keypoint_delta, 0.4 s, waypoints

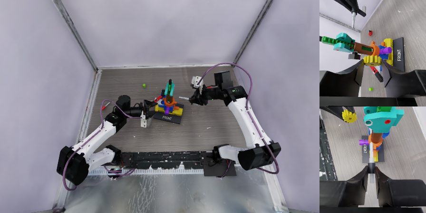R 151 690 425, -79 54 28, 28 -9 96, 17. L -46 737 400, 95 24 18, -9 79 -61, 45. Camera 956, -3 87 49, 100 3 0

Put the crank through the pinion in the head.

R498487499496487514485488481 L538469517515419503505483430
